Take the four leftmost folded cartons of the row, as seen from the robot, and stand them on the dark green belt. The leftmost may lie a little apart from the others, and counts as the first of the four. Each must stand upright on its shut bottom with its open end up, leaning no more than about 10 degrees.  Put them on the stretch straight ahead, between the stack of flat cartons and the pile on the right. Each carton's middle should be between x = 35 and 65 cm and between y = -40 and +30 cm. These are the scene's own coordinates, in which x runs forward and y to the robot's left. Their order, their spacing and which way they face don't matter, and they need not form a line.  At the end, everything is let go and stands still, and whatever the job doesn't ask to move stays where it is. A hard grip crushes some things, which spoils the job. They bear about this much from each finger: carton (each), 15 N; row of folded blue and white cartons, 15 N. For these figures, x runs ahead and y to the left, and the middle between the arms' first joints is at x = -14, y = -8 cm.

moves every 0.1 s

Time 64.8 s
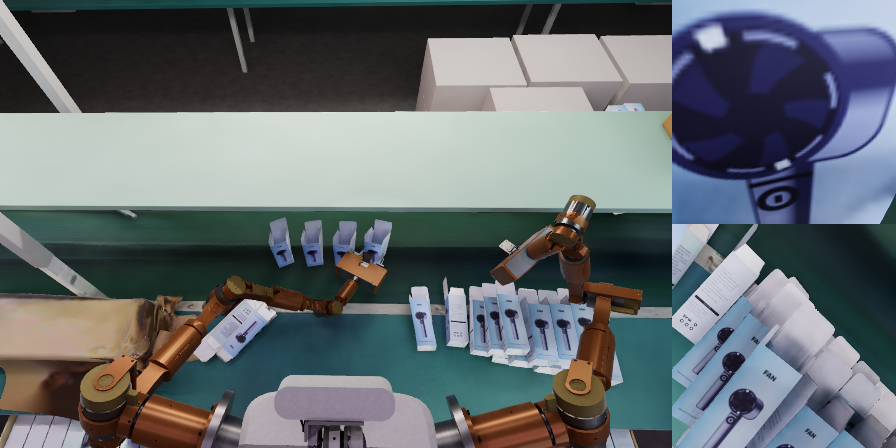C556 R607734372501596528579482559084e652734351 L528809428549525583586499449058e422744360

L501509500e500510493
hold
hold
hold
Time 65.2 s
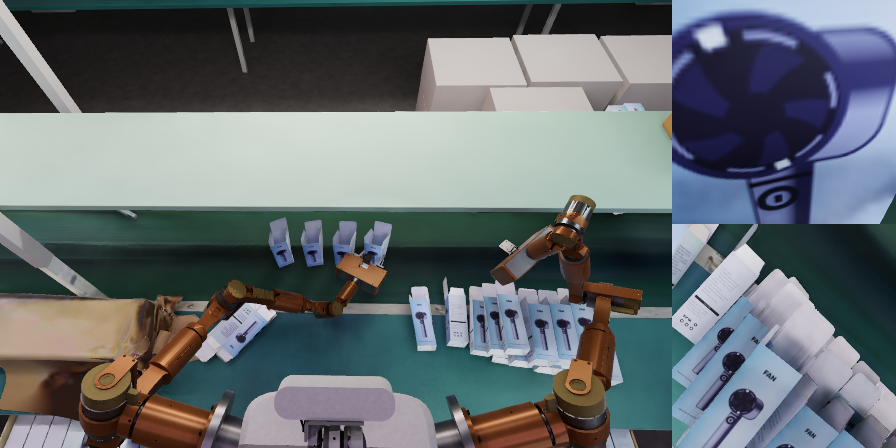C556 R607734372501596528579482559084e652734351 L528810428549525583586499450058e422746359

hold
L499500500500500500526
L499500499500500500526
L494495489500500500509
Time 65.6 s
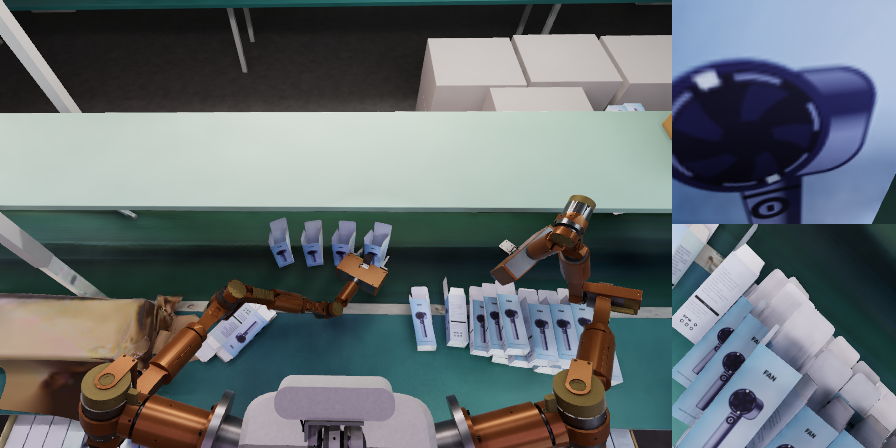C556 R607734372501596528579482559084e652734351 L529810426550525583586498449084e421746359

L488490479
L484487472
L481484471
L481478469
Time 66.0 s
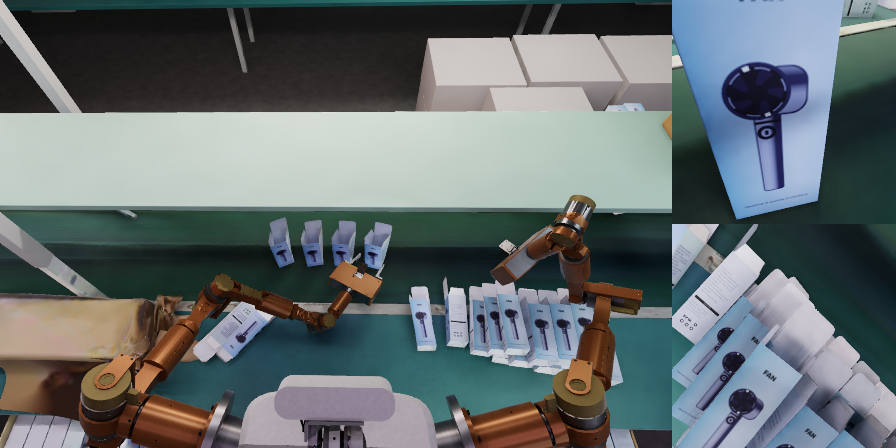C556 R607734372501596528579482559084e652734351 L522803414550525583586498449084e412745362

L480473469e470503503
L481471469e471505501
L481471470
L489484483
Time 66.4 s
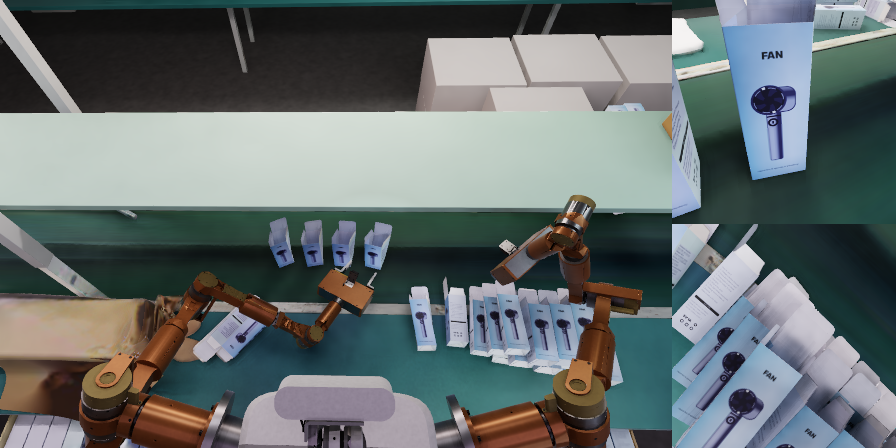C556 R607734372501596528579482559084e652734351 L515791401550525583586498449084e402745364

L497497497
hold
hold
hold
